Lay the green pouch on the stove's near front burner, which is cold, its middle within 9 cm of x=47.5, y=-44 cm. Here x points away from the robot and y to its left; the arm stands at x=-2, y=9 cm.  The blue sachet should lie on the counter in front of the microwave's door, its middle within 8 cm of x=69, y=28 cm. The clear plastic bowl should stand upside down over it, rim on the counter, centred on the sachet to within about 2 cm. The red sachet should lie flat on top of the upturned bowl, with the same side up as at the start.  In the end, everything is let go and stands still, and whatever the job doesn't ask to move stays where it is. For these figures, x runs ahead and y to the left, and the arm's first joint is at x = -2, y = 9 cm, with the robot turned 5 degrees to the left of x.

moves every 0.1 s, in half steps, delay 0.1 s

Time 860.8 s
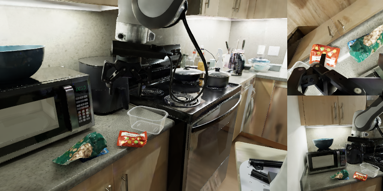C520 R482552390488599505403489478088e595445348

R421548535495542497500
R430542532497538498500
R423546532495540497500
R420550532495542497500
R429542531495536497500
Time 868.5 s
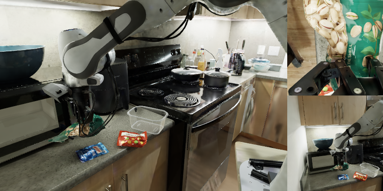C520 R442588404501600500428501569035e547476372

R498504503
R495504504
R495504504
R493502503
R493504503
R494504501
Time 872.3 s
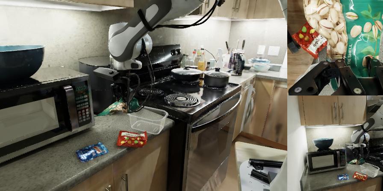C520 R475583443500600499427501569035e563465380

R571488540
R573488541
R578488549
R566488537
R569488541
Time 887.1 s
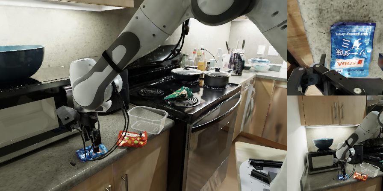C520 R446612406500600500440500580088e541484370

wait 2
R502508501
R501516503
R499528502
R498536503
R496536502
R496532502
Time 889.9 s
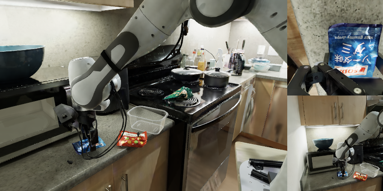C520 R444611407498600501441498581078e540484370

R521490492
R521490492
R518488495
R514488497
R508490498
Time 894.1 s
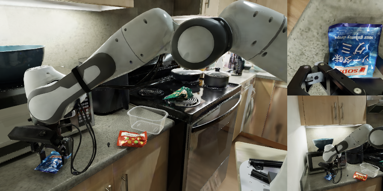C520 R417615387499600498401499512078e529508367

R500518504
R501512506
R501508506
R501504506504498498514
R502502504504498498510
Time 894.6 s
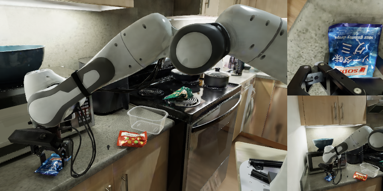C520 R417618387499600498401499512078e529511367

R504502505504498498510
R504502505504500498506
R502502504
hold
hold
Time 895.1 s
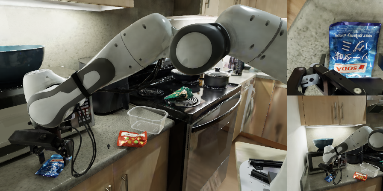C520 R417618387500600499401500510088e529511367

hold
hold
hold
hold
hold
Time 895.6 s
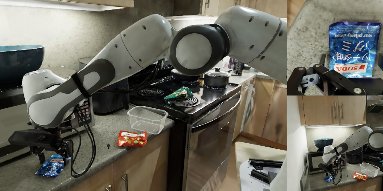C520 R417618387500600500401500512088e529511367

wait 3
R506484502
R511470502
R522444507508488498500
R534420510515478495500
R558410509524466492500
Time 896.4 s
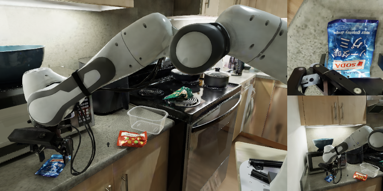C520 R417616389499600501401499510088e529509367

R580408508528458489500
R602418507533454485500
R615430509535452486500
R625444512535452486500
R631452514533450485500
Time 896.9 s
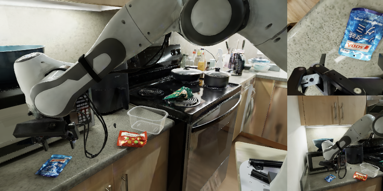C520 R425603391503598520401506487088e534493363

R635460514533452485500
R638464514531452484500
R639468512531452484500
R638472509531452481500
R638474507531452481500
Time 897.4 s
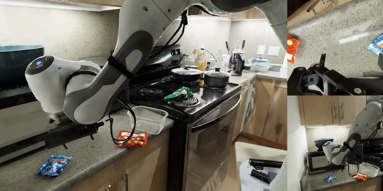C520 R443598394504590543410522463088e542477356

R634474504531454481500
R633474503530456483500
R634476502528460482500
R632476501528460482500
R632478501527462479500
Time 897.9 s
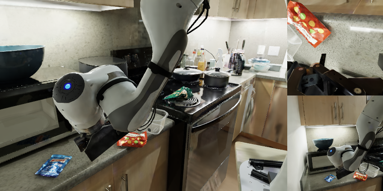C520 R462596397501577564427544448088e550467350

R633478503528462478460
R633478506531464477460
R632478512532466475460
R631480517532468475460
R627482524533470474463
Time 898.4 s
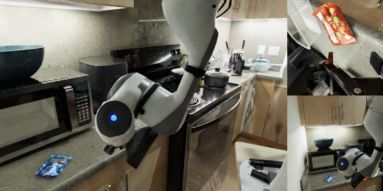C520 R480594399493561579448565445062e557461346

R626484530533470474473
R621488536536472473482
R618490541536472473492
R614494548536474473500
R609498552537476471500
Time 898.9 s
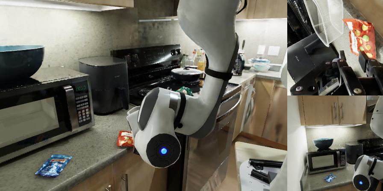C520 R496593407484540590469585457029e559460344

R604504561538478470500
R594510562537480471500
R574512547528486478500
R563514542524490480500
R554512539522492481500
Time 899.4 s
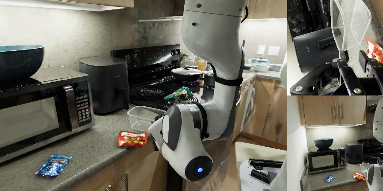C520 R509593418476521595487596476030e554463344

R552510538521494482500
R551510535517496485500
R548508528513498487500
R544506523512498489500
R541504521509498489500
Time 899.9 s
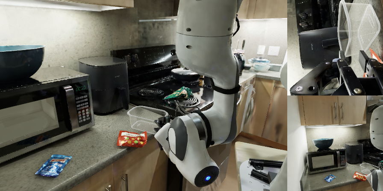C520 R513594423472511595495599487030e548469343

R541502521509500489500
R540502523509500489500
R542502524509500489500
R538502519508500491500
R535502515504502493500
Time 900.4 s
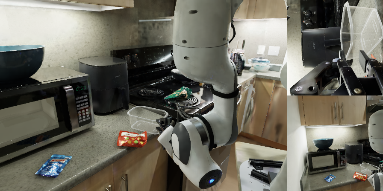C520 R514595426470506595498600493030e545472342

R531500510502502494500
R528498508500504496500
R528496508500504496500
R530496509500504496500
R529498506500504496500
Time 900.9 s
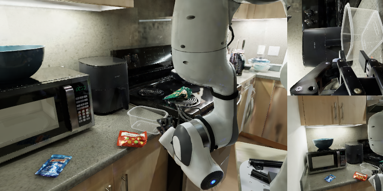C520 R515595427469504595499600495030e544474342

R524500503
R517502499
R509504496
R504502498
hold
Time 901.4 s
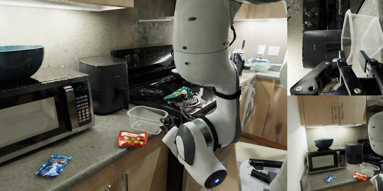C520 R519595428470504595501600496030e544474341

hold
hold
hold
hold
hold
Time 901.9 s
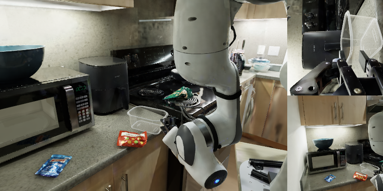C520 R519595428471505595501600495030e544474341

R494502510
R492508521502500501500
R489512536506500502500
R487516546509500501500
R486522553509498501500
R484524556507498500500
R485522550506496499500
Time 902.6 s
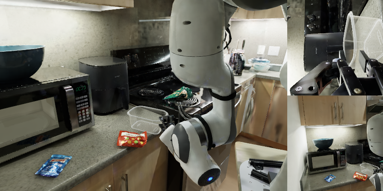C520 R518594433473502596499600498030e542476342

R484520544504496498500
R488518535
R489518529
R492518521
R492518516
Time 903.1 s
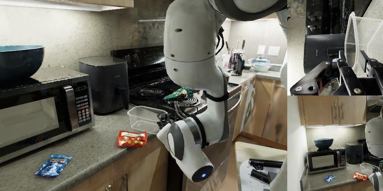C520 R516595438473500596499600500030e540479344

R494518513499494497470
R495518511499494497470
R495518511499496497473
R496518510499496497482
R498516511500496500492
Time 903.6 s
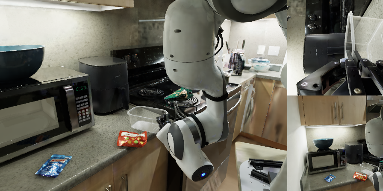C520 R515595439472500596500600500005e540479344

R498512506
R499510502
R498506496
R499504494
R499502494
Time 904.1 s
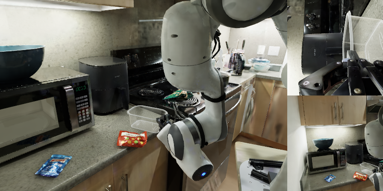C520 R515597441471500596499600500002e538481345

R499502494
R499500494
R500488496
R503478495
R509458489
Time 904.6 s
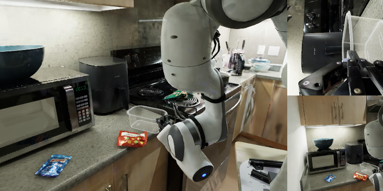C520 R515597440470500596499600500002e539481345

R515440484
R525420476
R530404472
R528414475
R522432481
R516450489
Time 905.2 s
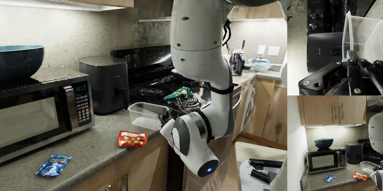C520 R517590437470500595498600499002e544474346

R513460494
R511466498
R508468498
R507472497
R505480496
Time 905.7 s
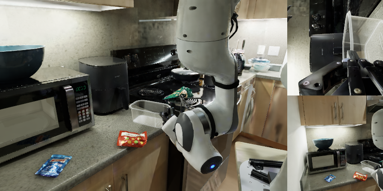C520 R519587437471500596499600499002e547470346

R502488497
R501494498
hold
hold
R498504503
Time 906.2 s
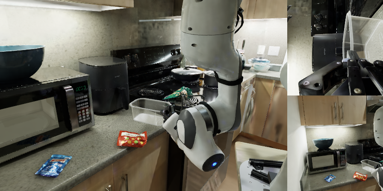C520 R519584436471500596499600500002e550467345

R498504503
R498504503
R498504503
R498504503
R498504503
R498504503
R499504502
R499504502
R501504503
R501504503
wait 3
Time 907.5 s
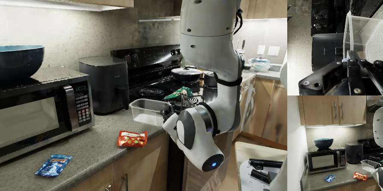C520 R519584436470500596500600500002e549468345

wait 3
R489486491499500497498
R478472482502500494498
R466458471505498477498
R456446461509496463498
R453442451511494453498
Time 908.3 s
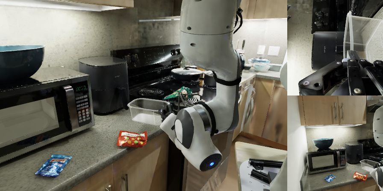C520 R516583435469499595505600503002e551467345

R453442447511494448498
R457450444511494445498
R461458442512496444498
R462466440512496444498
R460472439512496444498
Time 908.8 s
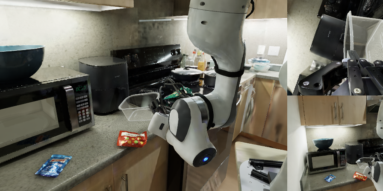C520 R505574428465498594535593515002e558460344

R457478437512494444498
R452482437512494444498
R450486437514494445498
R448488436514494445498
R446492435514494445498
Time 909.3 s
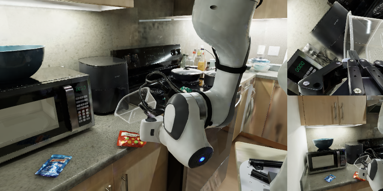C520 R497570419460499592562574527002e562458342

R446496435515494443498
R445498434516492444498
R445500434516492444498
R445504437517492447498
R445508437518492445498
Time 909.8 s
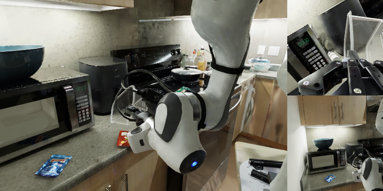C520 R486568410456501590580545539002e563458339

R443514436520492446498
R443518436520492446498
R442524435520492446498
R441528437523490446498
R441530437523490446498
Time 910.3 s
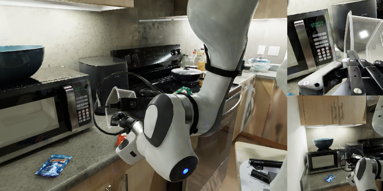C520 R476568401452503587587513548002e562459336

R441532439523490446498
R442534438524490447498
R441536437524490447498
R441538437524490447498
R442540438523490448498
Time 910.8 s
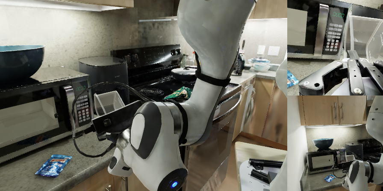C520 R466572392447505585582477552002e557463332

R442542438525490449498
R444544439526490448498
R444548439528490449498
R444550439528490449498
R444552439528488449498
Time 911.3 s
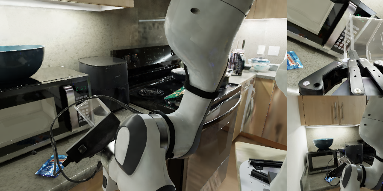C520 R456577384443506582567445550002e552468328

R444552439528488449498
R446552440528488449498
R446554440528488452498
R446554440528488452498
R447556441531488451498
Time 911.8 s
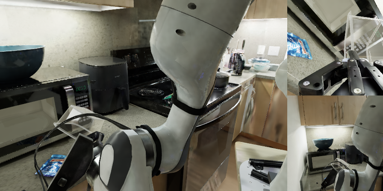C520 R447583376439508579543420541002e547475324

R446558443531488451498
R446560443531488451498
R447562445531488451498
R446564447531488451498
R448568455532488454498
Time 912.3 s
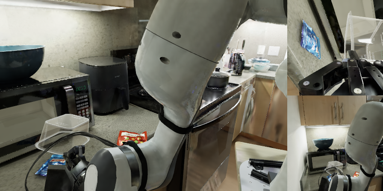C520 R438591369436509576516404525002e542484321

R451574462532488454498
R459578474521490466498
R469576485512494477498
R475570494504496486498
R479558496501498491498
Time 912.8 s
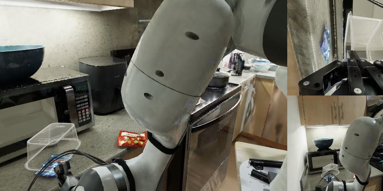C520 R431602365433510574496401510002e537493319

R483550494500498493498
R486542489500498493498
R488538485499498494498
R491536485497498493498
R492532486497498493498
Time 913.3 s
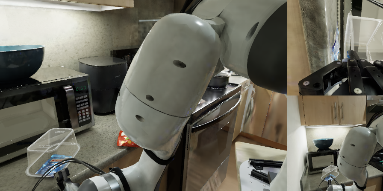C520 R430608367433510574495400508002e535500319

R494532487497500493498
R494532487497500493498
R497528486496500495498
R498524485496500495498
R498520485496500495498
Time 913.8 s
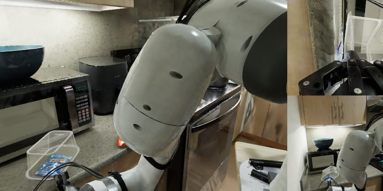C520 R429611367433509574494400508002e534502319

R500518486496500495498
R500516486496500495498
R500516486496500495498
R501514487496500495498
R501510491
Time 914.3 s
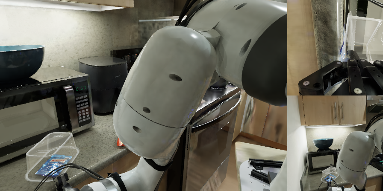C520 R429612366433511573493401509002e534503318

R500506496
hold
hold
hold
hold
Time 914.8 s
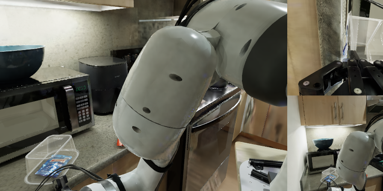C520 R429613365433512573492401509002e534503318

hold
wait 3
R500496500
R501490498495500497514
R502484497491500492510
R505478496482500484520
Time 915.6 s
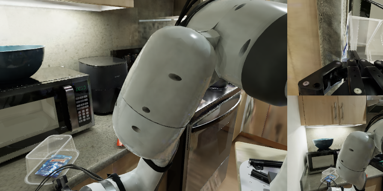C520 R428613365433513573491401510008e534502319

R508474495473500476511
R517472496465502469521
R527476495460502463512
R537476490458502462511
R544478483456500461500
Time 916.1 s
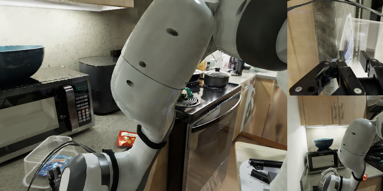C520 R426611364437535569477406526034e535493325

R551474475456508479500
R557468470459518498500
R563466471460526510500
R569468470459532517500
R572468484458536521500
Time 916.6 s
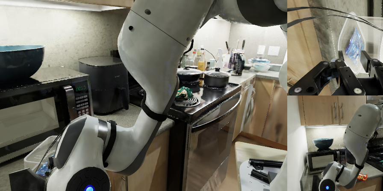C520 R430607360445557561473418551035e539482334

R574468499458538521500
R575468516458540521500
R574470525458540521500
R573474530458542521500
R572476532460542522500
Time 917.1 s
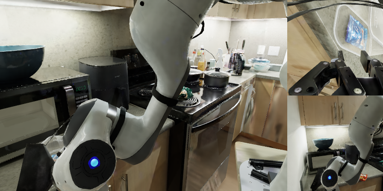C520 R437602361450564558497432573035e544474337

R570480532460544522500
R570480532460544522500
R567482533461546520500
R566482534461546520500
R563484535461546520500
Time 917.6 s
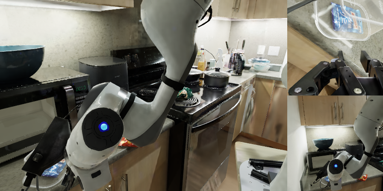C520 R444599368456571555525451584035e549469343

R563486535464548520500
R562486537464548520500
R562486537465548518500
R562486537465550518500
R562488537465550518500
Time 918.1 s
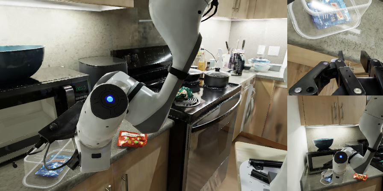C520 R450598375461577550552474581035e552465348

R562488537467552519500
R560488536468552517500
R560490536468552517500
R559490535469552516500
R560490536469552516500
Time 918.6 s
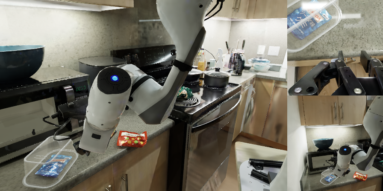C520 R455596383467583545576495565035e556462352

R560490536470554514500
R560490533470554514500
R560490533470556514500
R559492530471556512500
R560494528471556512500
